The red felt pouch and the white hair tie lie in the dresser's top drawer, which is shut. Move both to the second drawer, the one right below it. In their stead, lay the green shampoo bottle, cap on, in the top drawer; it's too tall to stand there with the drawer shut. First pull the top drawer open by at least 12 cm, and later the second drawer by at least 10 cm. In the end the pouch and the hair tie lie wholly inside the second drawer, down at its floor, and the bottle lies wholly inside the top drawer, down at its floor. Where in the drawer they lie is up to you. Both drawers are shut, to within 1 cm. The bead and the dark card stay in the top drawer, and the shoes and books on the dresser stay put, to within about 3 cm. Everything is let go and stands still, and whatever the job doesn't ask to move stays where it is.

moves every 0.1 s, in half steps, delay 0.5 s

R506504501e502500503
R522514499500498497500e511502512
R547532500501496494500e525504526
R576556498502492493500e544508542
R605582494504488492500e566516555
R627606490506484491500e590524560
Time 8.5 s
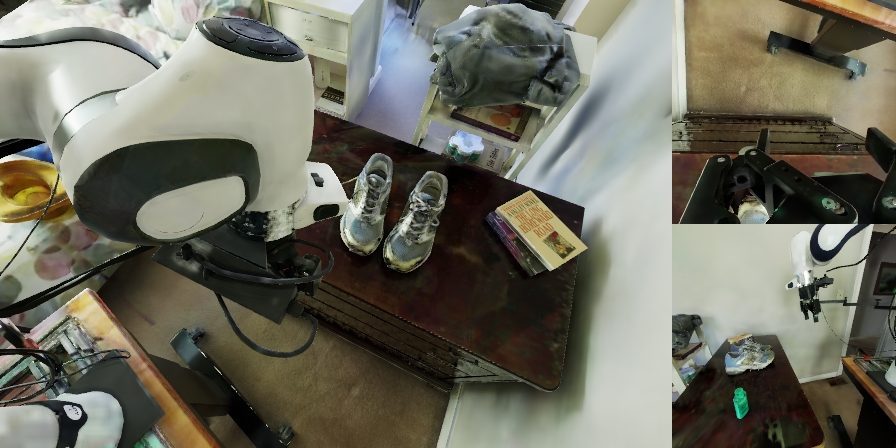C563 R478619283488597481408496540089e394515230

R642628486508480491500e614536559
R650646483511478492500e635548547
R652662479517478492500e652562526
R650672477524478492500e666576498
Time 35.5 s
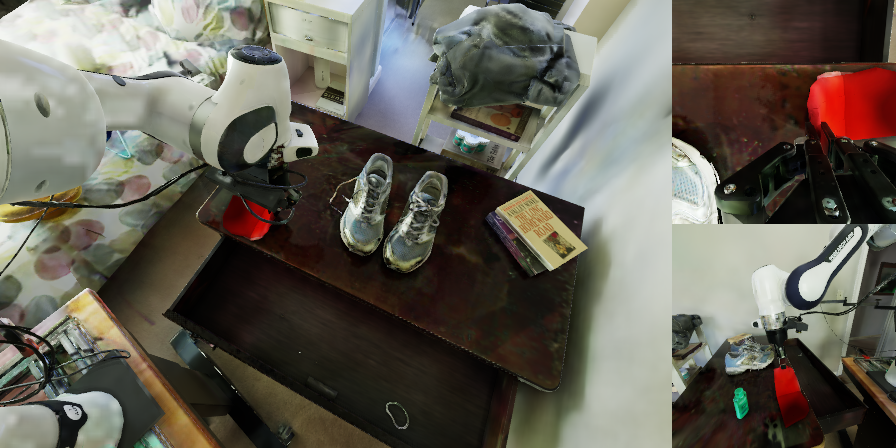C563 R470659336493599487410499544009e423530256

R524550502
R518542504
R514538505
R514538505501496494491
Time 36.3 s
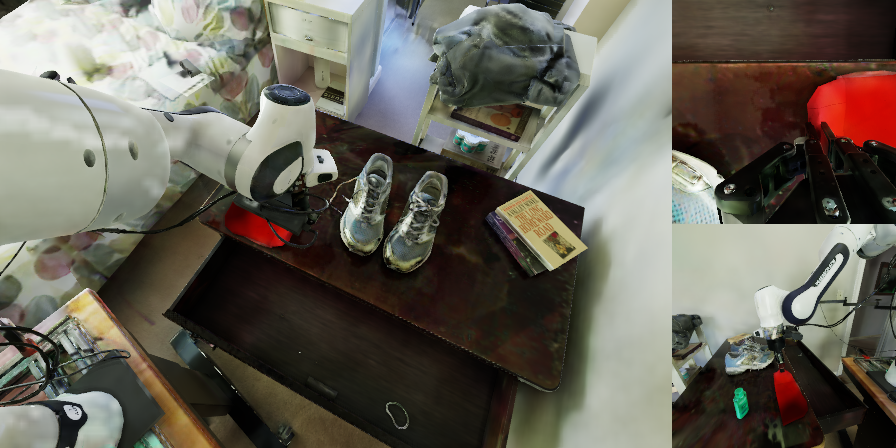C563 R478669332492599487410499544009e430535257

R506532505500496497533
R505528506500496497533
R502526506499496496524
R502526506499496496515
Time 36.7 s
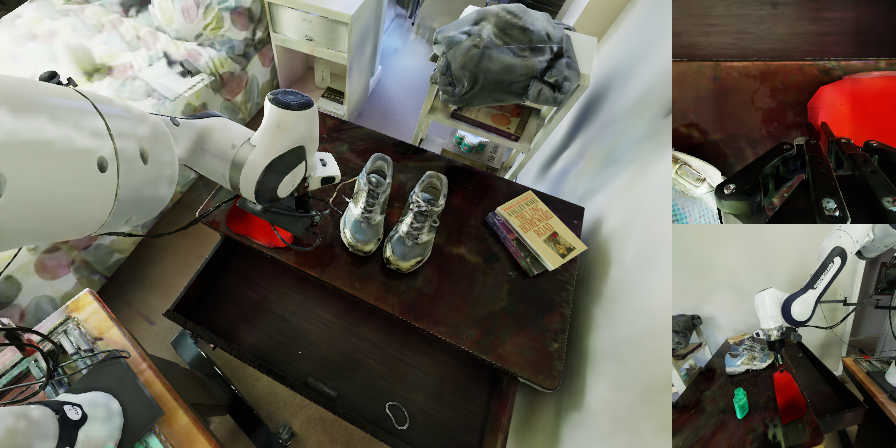C563 R479670332493599487410499544009e431536258

R502526506499496496507
R499524506
R499518506
R498510504
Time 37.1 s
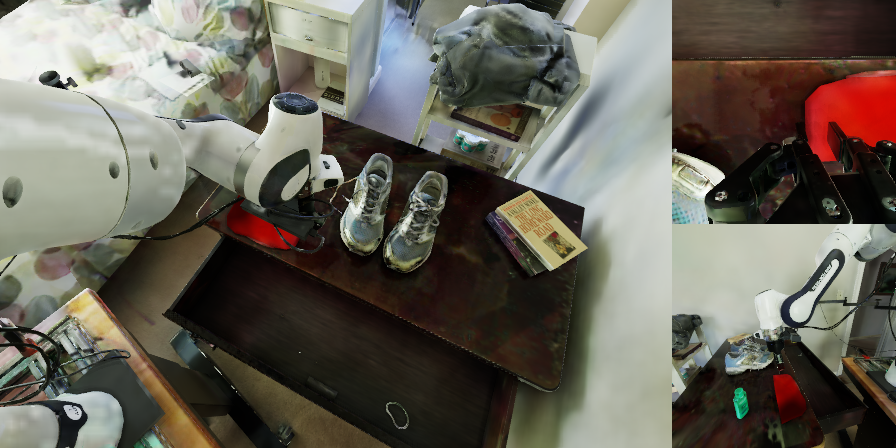C563 R480671332492599487410499544035e432537258

hold
R503496500
R503494500
R502496499
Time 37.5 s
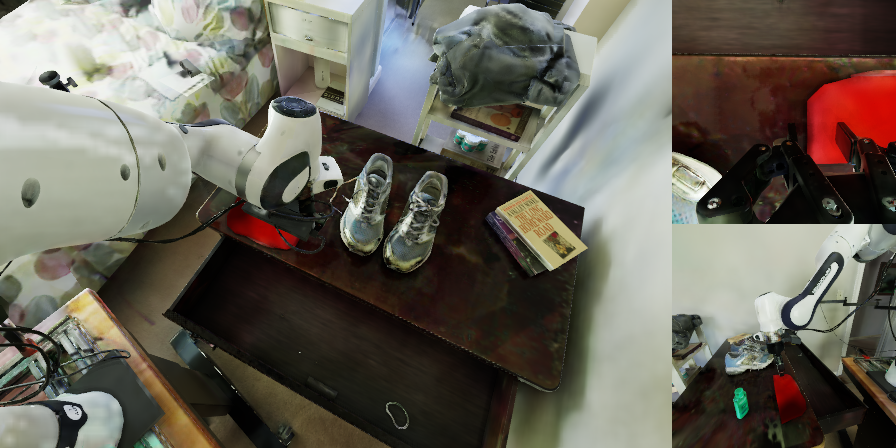C563 R480674332494599487409500542042e432538259

R500498497
R498498497
R498498497
R498498497
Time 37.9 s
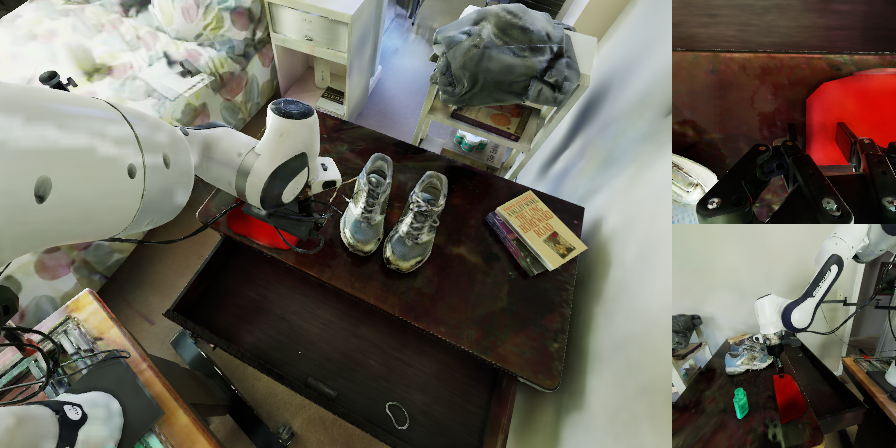C563 R480675333494599487409500542042e432538259

R498498497
R498498497
R498498497
R498498497
R498498497
R498498497
R498498497
R498498497
R498498497
R498498497
R498498497
R498498497
R498498497
R498498497
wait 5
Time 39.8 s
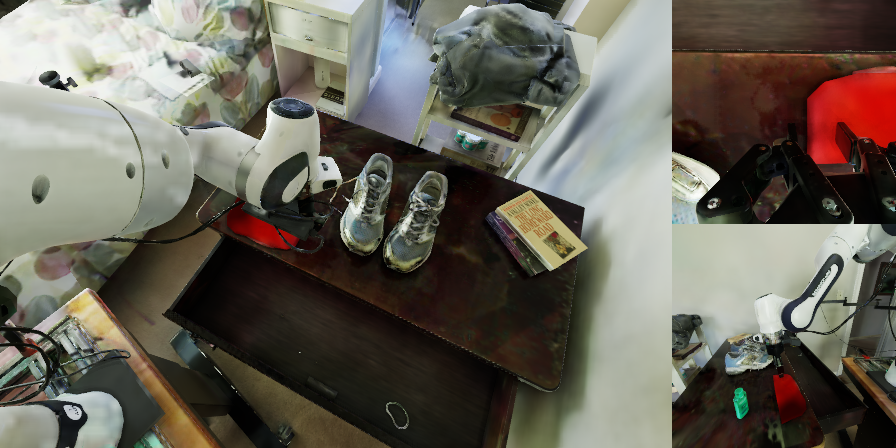C563 R481674332495599487410501543042e432538259

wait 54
R502454503502502499500
R505410504503504498500
R492384526509516488500
R476376545514524482500
R458386557516532475500
R444402559518538474500
R442420563520540470500
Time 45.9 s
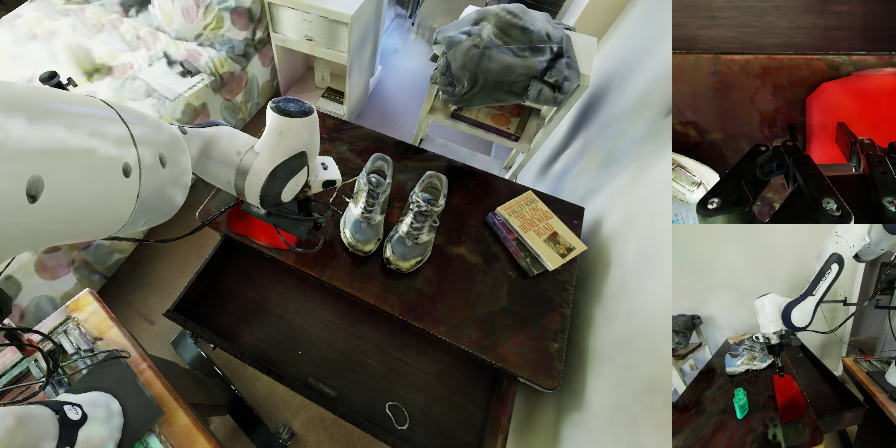C563 R480672333494599488410500544042e430536258

R444430562523540470500
R448446561524540469500
R455456561523540468500
R458470561522542466507
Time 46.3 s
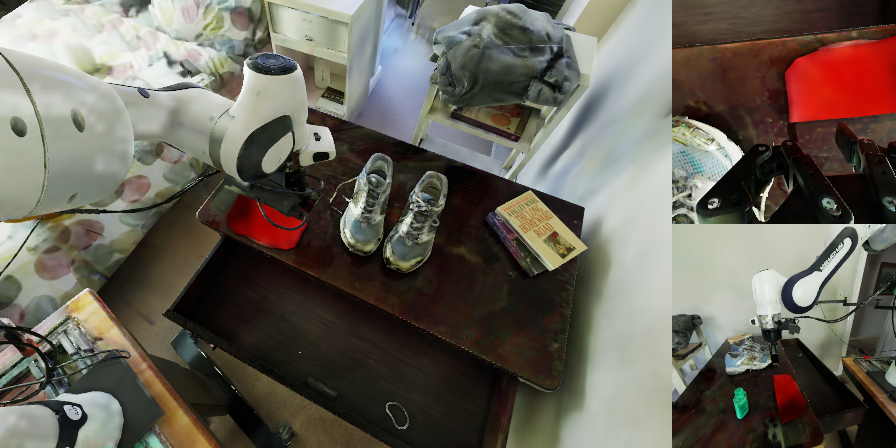C563 R477654343501600495417504556042e422530256

R459480563523542468507
R459490566524540469513
R459496568524540469508
R462504566524536472513
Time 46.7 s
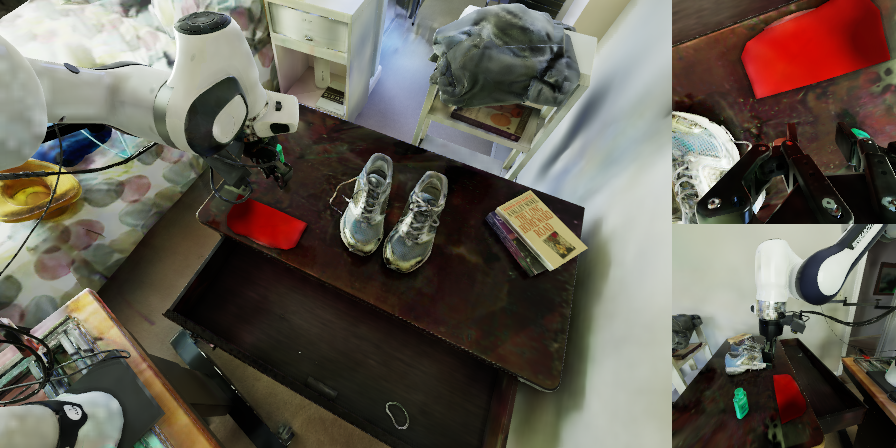C563 R468645354514599504431507572042e413525256

R465512564524532475507
R473516560522526479506
R488514547516516488500
R495514544513514490507
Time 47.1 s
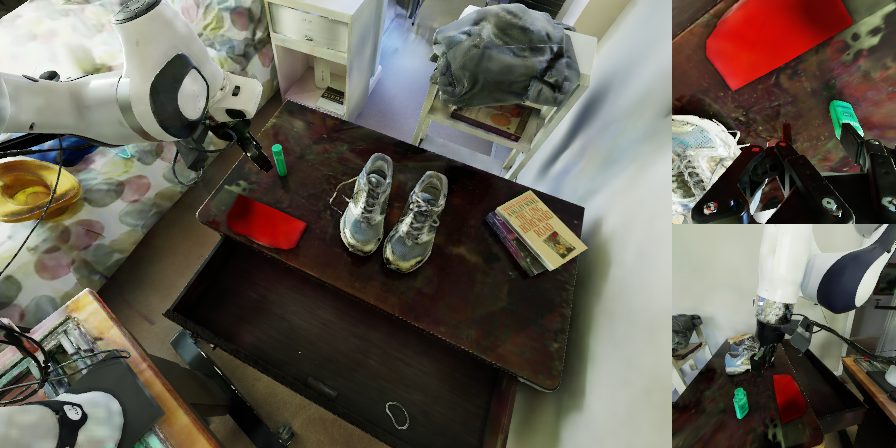C563 R461642364531595508450509586057e408525259

R500510540512512489507
R499510538510512490505
R494512535507510490500
R493510530506508491500
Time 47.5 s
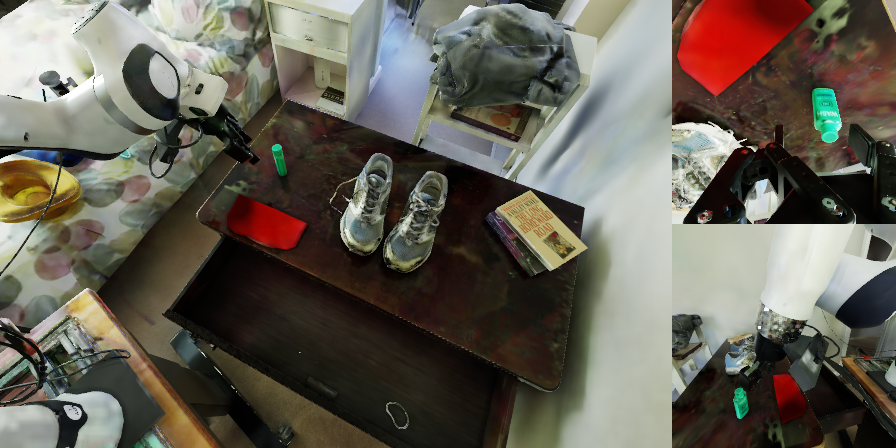C563 R455644371542590511464506593064e406526262

R496508528506508491500
R498508527506508491500
R498508527506506491500
R500508523504504492500
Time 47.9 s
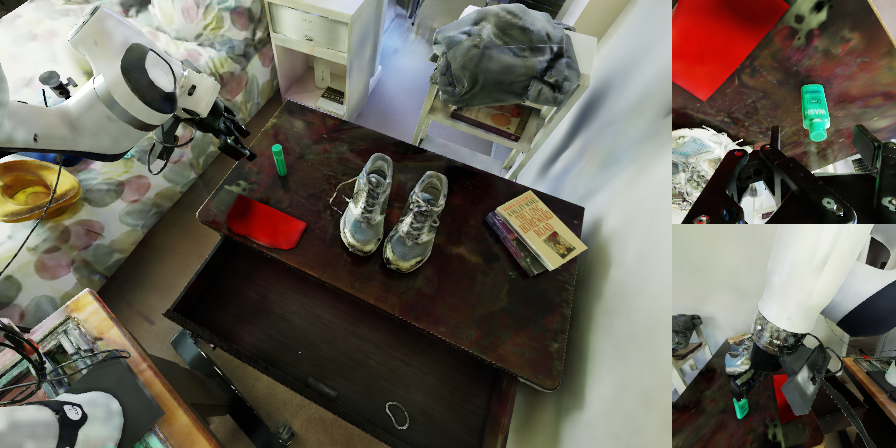C563 R454645374546588512470503595071e406527265

R502506519502502493500
R505504514501500494500
R506502511
R506502511
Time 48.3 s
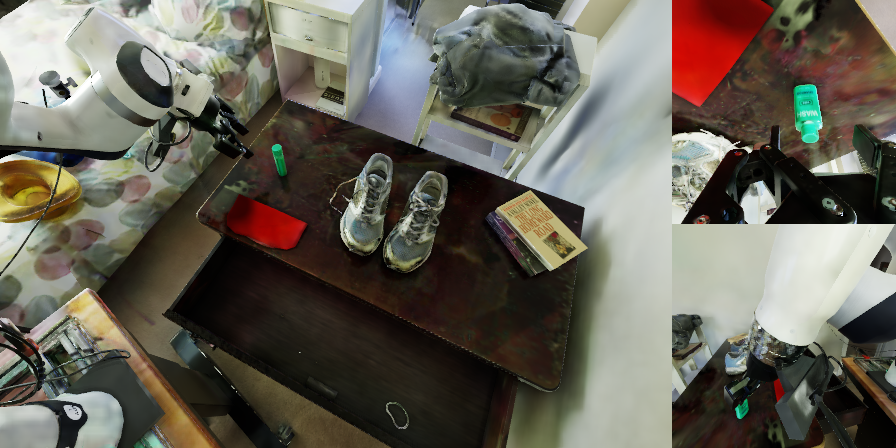C563 R452645377549587512475501597071e406528268

R504502509
R502504509
R500504507
R500502503
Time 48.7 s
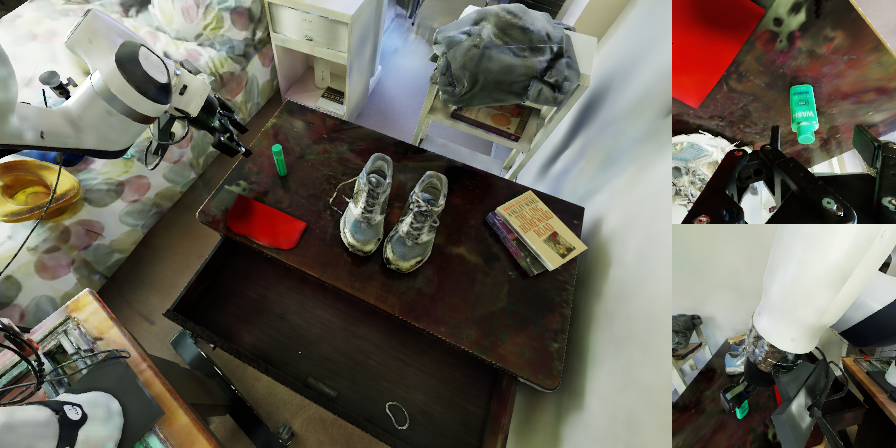C563 R452646378550586512476501597071e406529269

hold
hold
hold
R518522497500490500500
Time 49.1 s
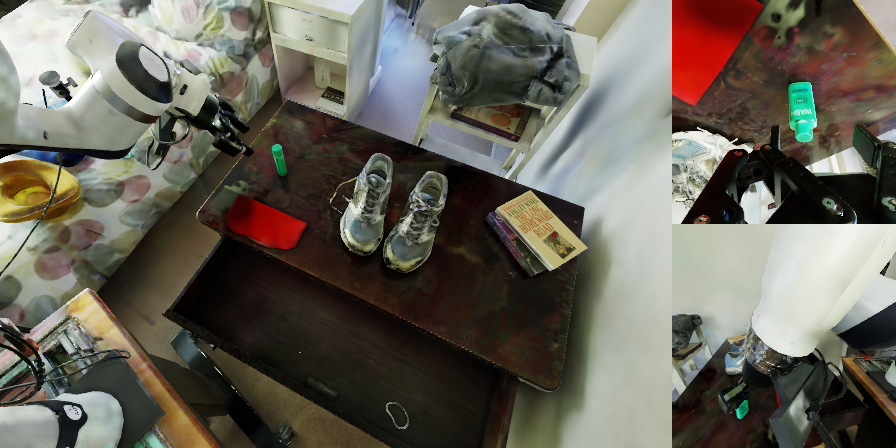C563 R452646379551585512475501597071e405530270

R535548496500480500500
R536556495501476502500
R538574501501480504500
R536580505502486506500
R530572513502490506500
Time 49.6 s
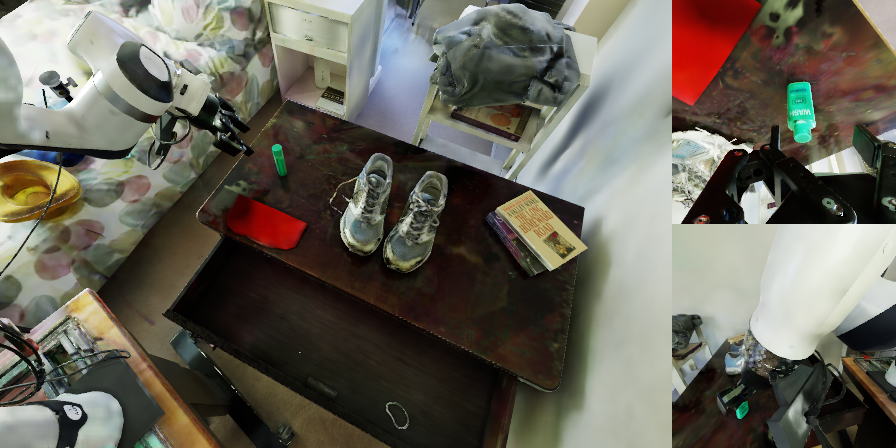C563 R453646379552585512475501597071e406531271

R524560519504492505500
R520550523504494505500
R518544524506496505500
R518540524506496505500
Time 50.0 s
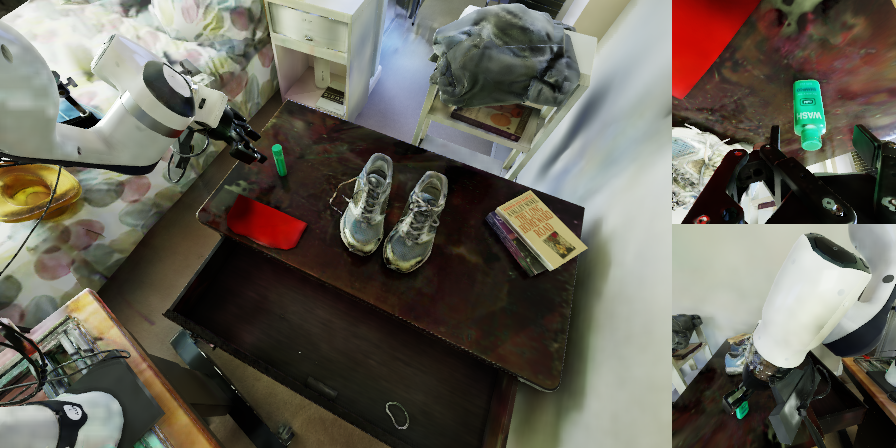C563 R460655378552584515468503595071e410534273

R512530519506498505460
R505518516506498505460
R500508513505498504460
R496502511505496504460
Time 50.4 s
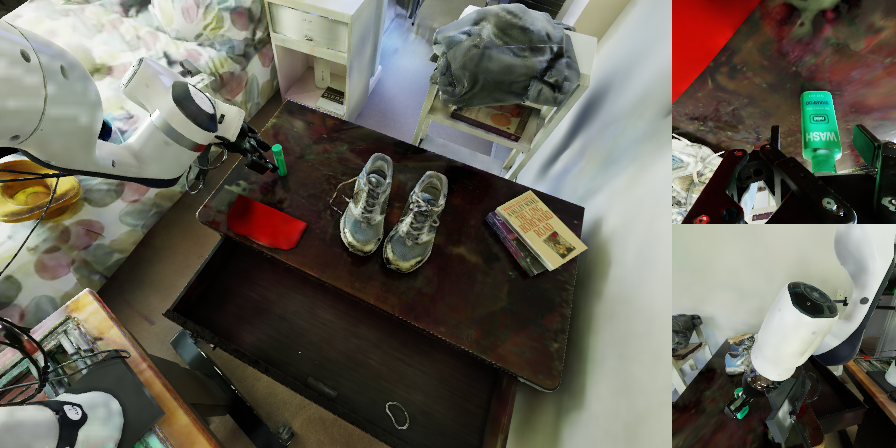C563 R464664379552584516466504594071e413538277

R494502509504496505460
R493502508504496505460
R495502504504498505462
R497502502502498503462
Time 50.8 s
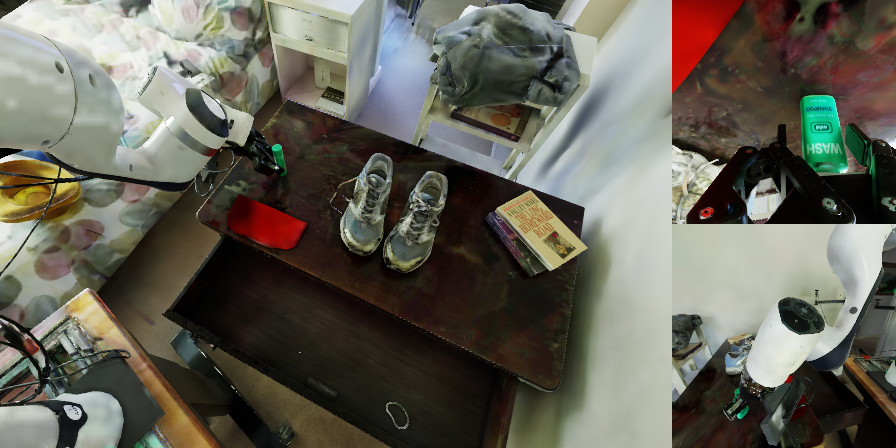C563 R467667381552584516466503594050e415541279

R499502498501498502462
R498502497
R498504497
R498504497
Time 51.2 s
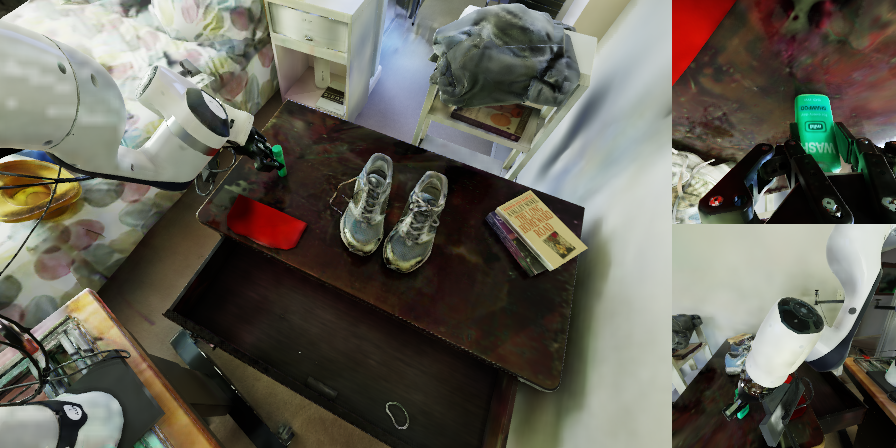C563 R466667382551584518465501594038e415541279

R498504497
R497472492498500504490
R498442487
R491416454493508518490
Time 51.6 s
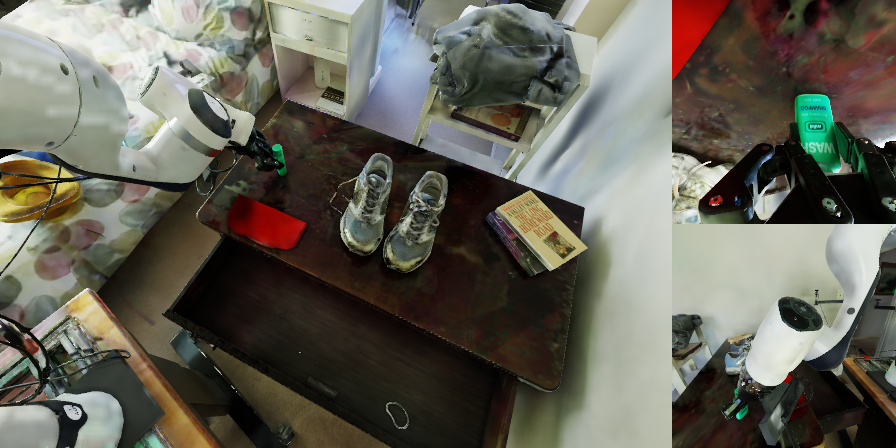C563 R466667382550585519465500594038e416541279

R486392421492514529490
R481384387486518535490
R478386364482520539490
R470394353480520540490
R463400353480518543490
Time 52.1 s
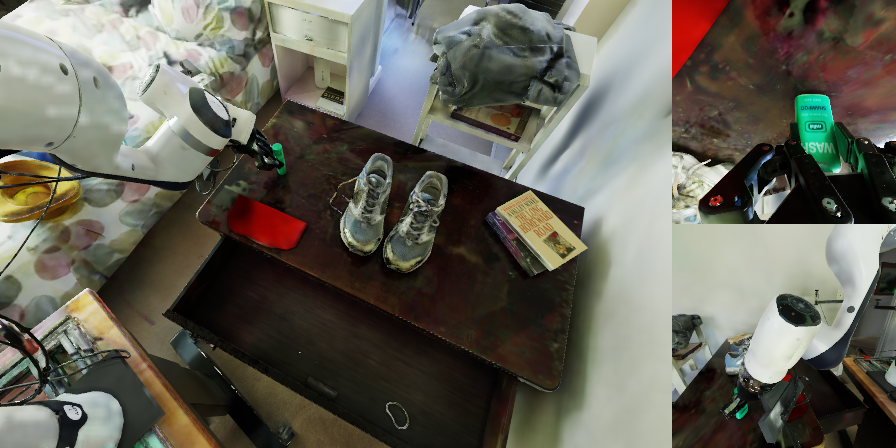C563 R466664382547586518465499594038e416539276

R465428389486512531490
R468454427490506517490
R470478457492502509490
R470494473492500506490
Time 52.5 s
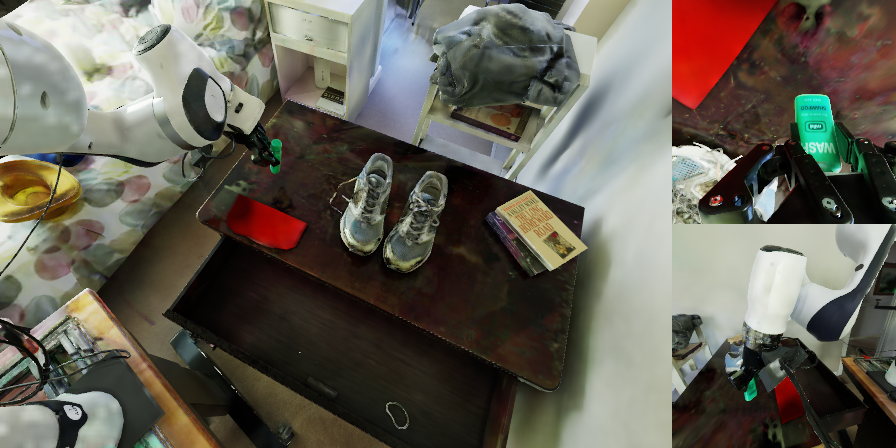C563 R466650369530595510475497597038e414530265

R474494479494500505490
R480490483494500505490
R485488486
R492486489
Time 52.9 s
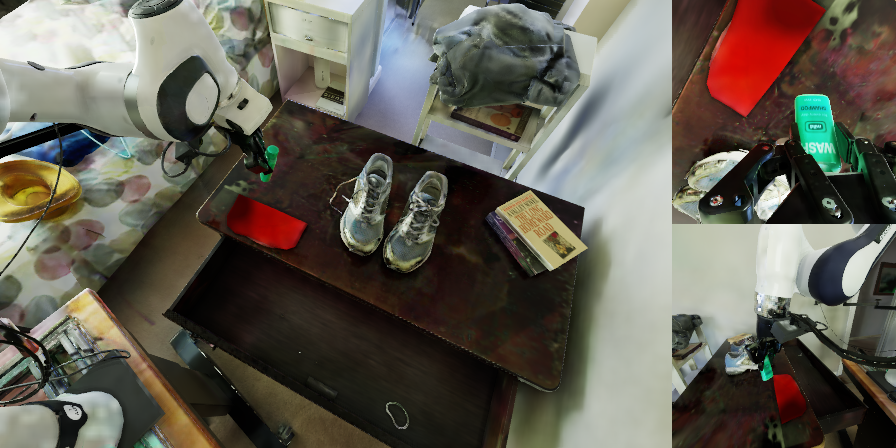C563 R465642358519598506481498598038e409524256

R497490492
R499496496
hold
hold
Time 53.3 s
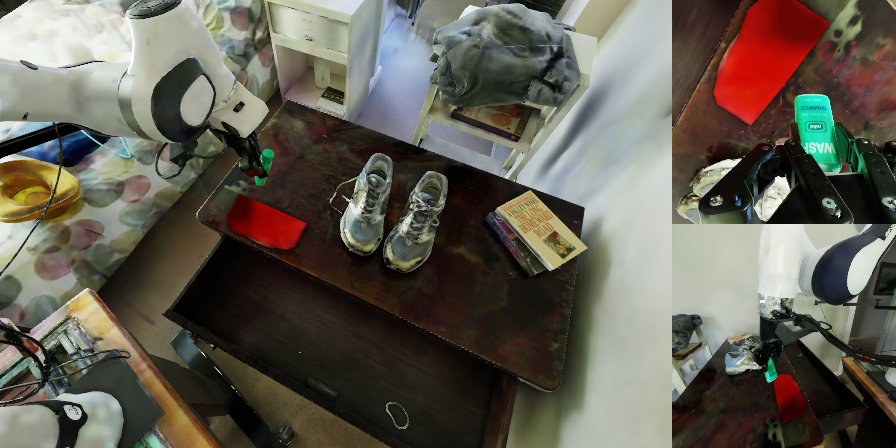C563 R462642356517598503481500598038e408524256

R501504502
R501502504
R501502504
R501502504
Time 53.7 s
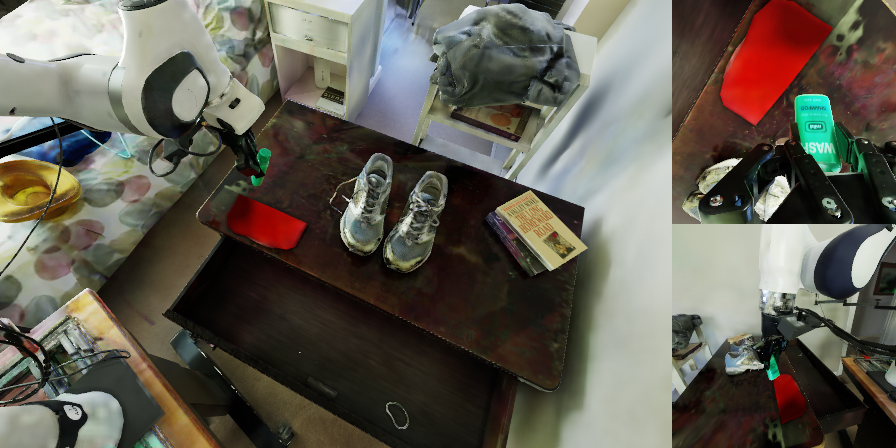C563 R462640355517598502481501598038e407523255

R501502504
R501502504
R501502504
R496512475501506514490
R492522449499512528490
R495522446499512526490
R494522432497514530490
R487524422495516534490
R485516436496512528490
R486516431497512530490
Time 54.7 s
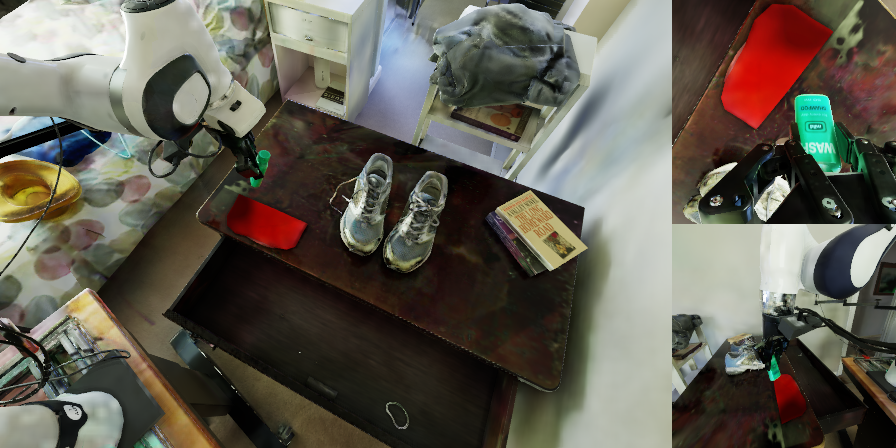C563 R461642353511599502483500599038e408523254

R483518423498514534490
R485512436498512527490
R486516428497514530490
R483518423498516534490
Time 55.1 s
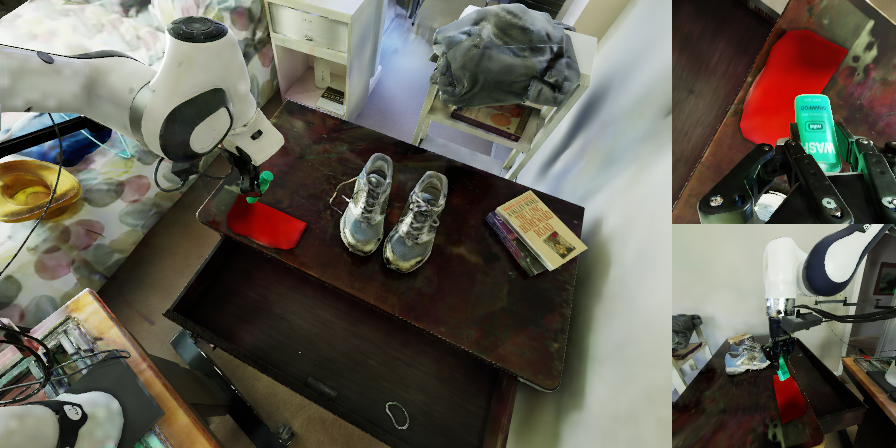C563 R460647343494600501491499600038e410523252

R485516436499512528490
R490520430500514530490
R488526424501516534490
R489522438500512530490
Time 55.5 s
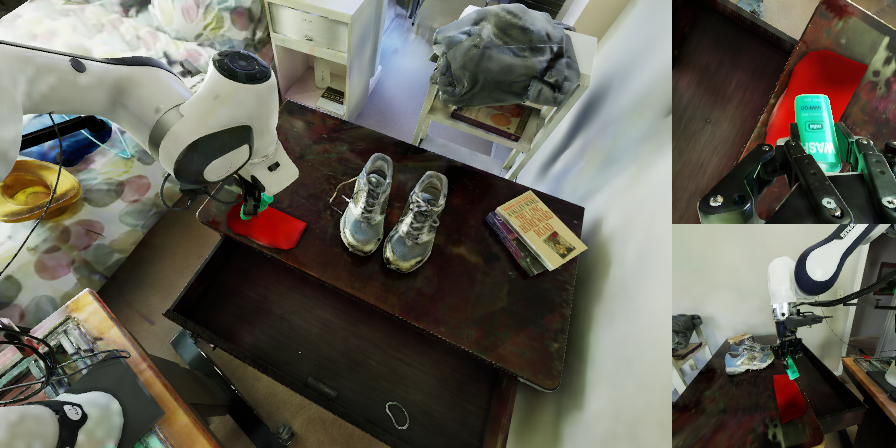C563 R459650334478598501498498600038e412523250

R490528433501514532490
R487532430502516536490
R488528444503514530490
R491532437502514533490
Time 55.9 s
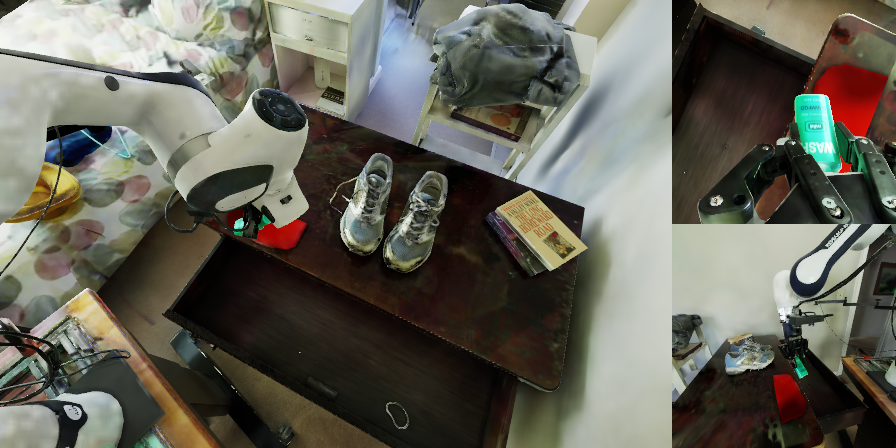C563 R456653324462593504505498600038e414523248

R489534431503516538490
R489528446504514532490
R491540442504516532490
R490550440504516535490
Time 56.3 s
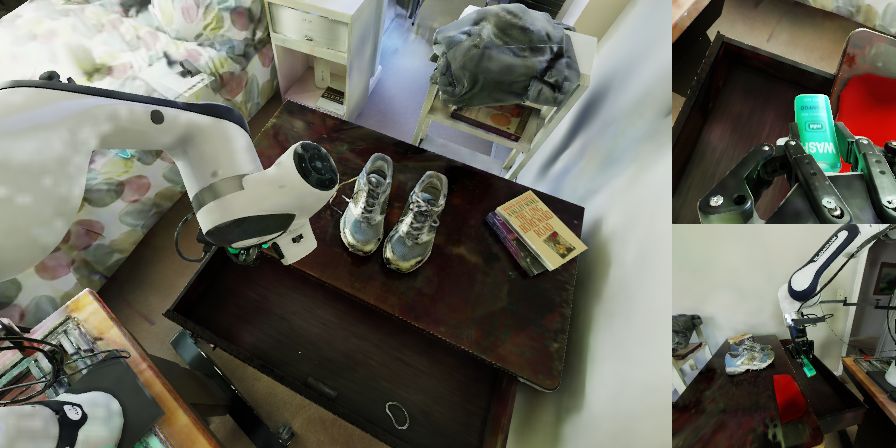C563 R455657313448585508512498599038e418524245

R490546447504514532490
R493562458503512530490
R496576468503512528490
R499586476502510526490
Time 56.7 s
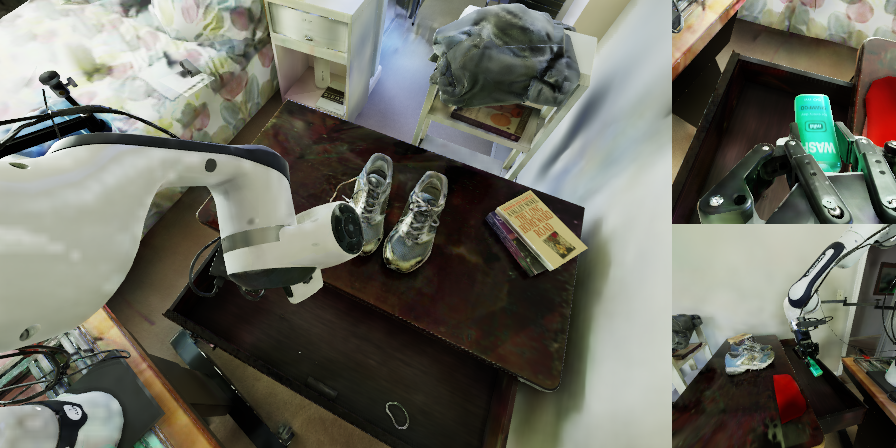C563 R453662304436576514520498598038e425527243

R502570486503508520490
R506576495502506516490
R510582500501506512490
R511594504500504510490
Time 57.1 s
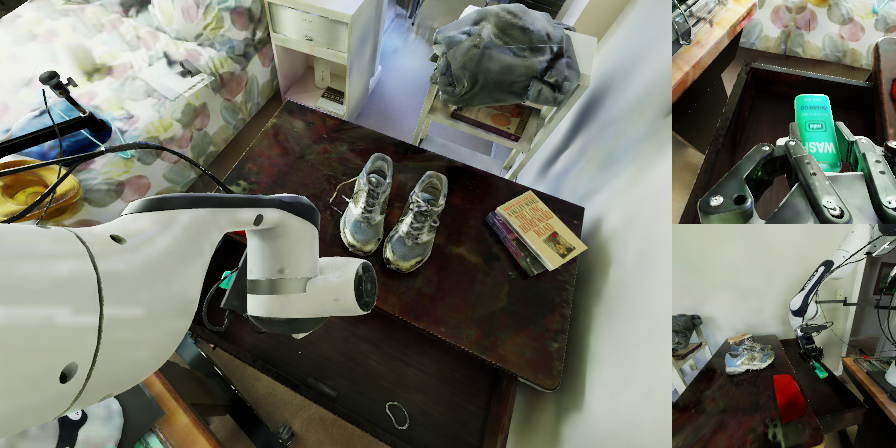C563 R451670296427566521526499597037e434533241

R512584503499504508490
R511592502498504504490
R512600499
R513608498
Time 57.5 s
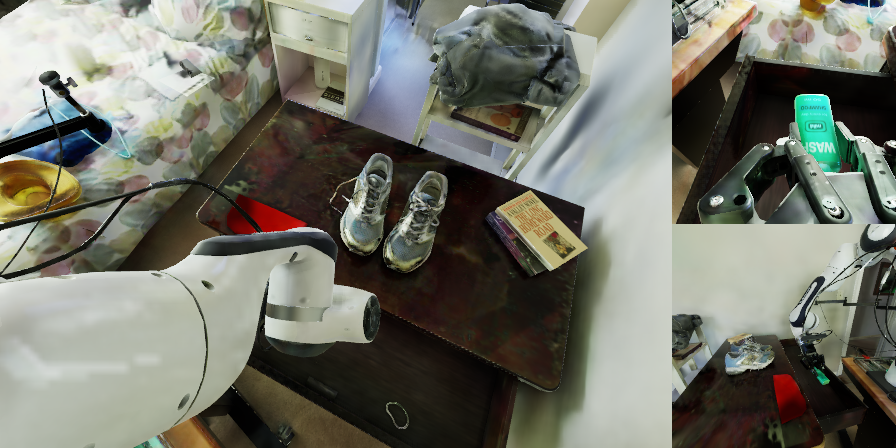C563 R450680294422558524529499596037e443542240

R510586497
R509576496
R510566493494498499490
R510558493493496498490
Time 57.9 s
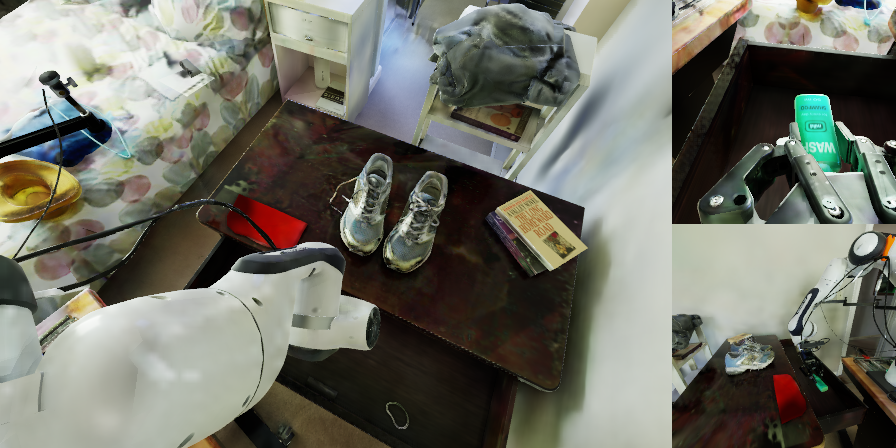C563 R450691295421555527531498595037e451551241

R508552491493496498490
R507542490493496498490
R508532487493496498490
R506526485493496498519
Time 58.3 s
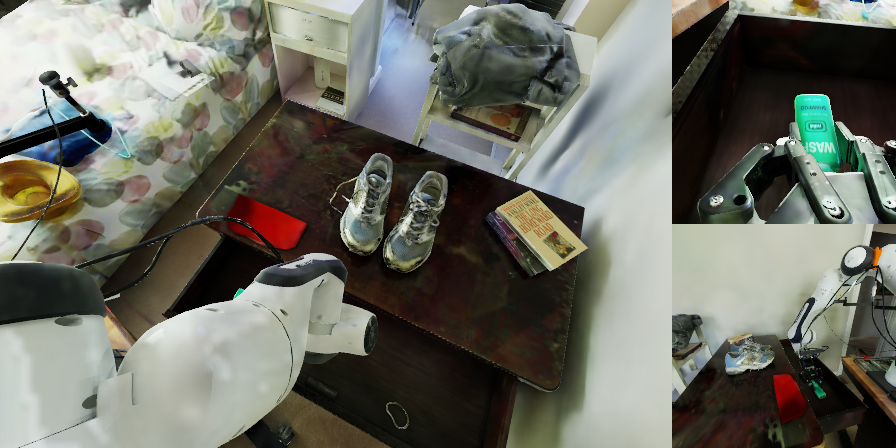C563 R450701296421554528532498595037e455558241

R505522484492496496519
R504522485492496496519
R504522485490496497512
R502518486493496498500
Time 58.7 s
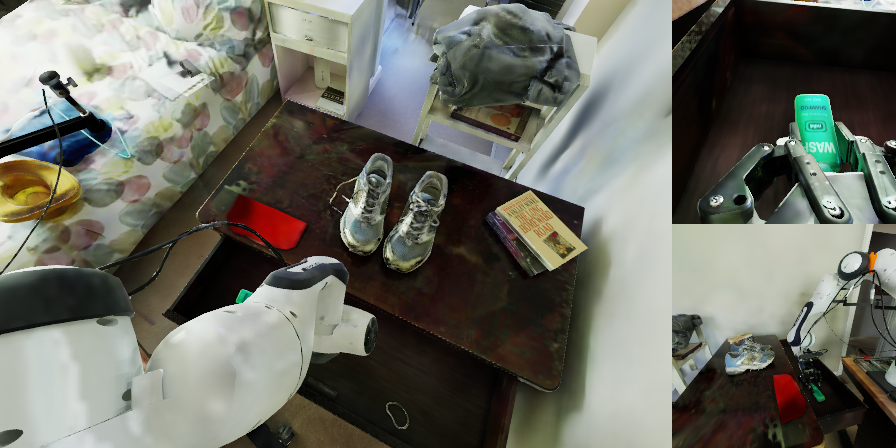C563 R450704296421554529533497594037e457562242

R501514492494498499500
R502510496
R502504499
hold
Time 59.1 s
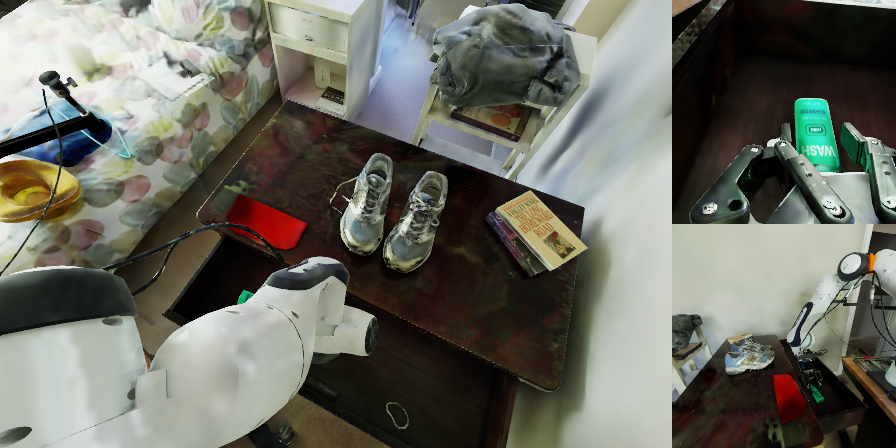C563 R451705296421555528532498595056e457562242

hold
hold
hold
R508458497
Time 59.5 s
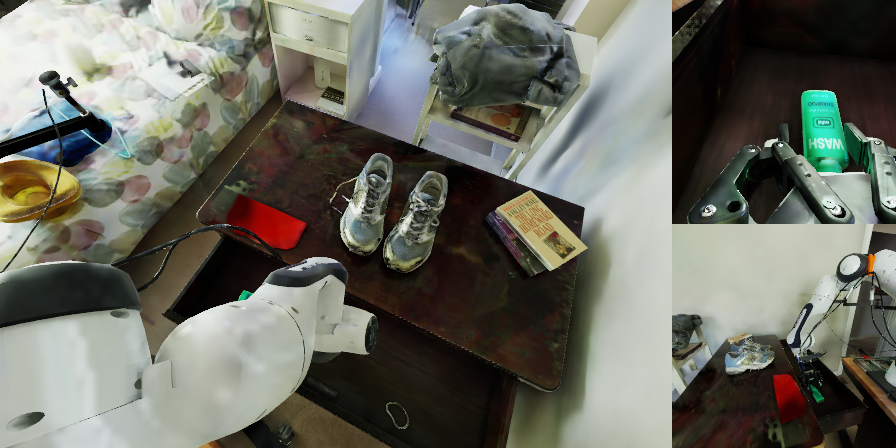C563 R451707294421556526531500595055e457563243

R515418494500498500500
R521378492498494491500
R523348488497490482500
R518334484492488473500
